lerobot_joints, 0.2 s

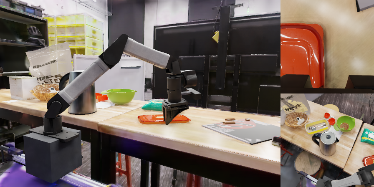R joints -50 138 118 -62 -7 3, 314 -333 15, 19 -3 -98, -78 -61 -13, 19. Camera -469 -600 252, 88 45 -14, 46 -89 2
{"j1.pos": -49.6, "j2.pos": 137.6, "j3.pos": 118.2, "j4.pos": -62.4, "j5.pos": -7.2, "j6.pos": 3.3, "grip.pos": 26}

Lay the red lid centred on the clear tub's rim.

{"j1.pos": -49.6, "j2.pos": 137.6, "j3.pos": 118.2, "j4.pos": -62.4, "j5.pos": -7.2, "j6.pos": 3.3, "grip.pos": 24}
